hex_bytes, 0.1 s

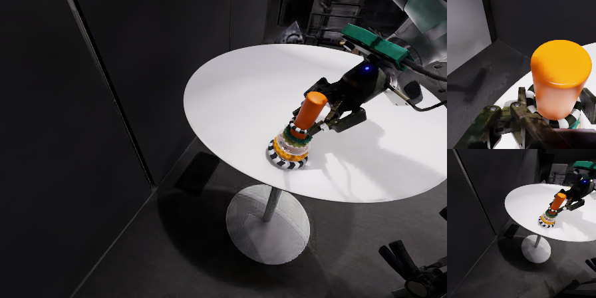R 181 307 373, -79 57 -23, -26 3 97, 60. Camera 431, 0 73 69, 100 0 0

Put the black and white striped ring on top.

7F07FC80B800800800C4F
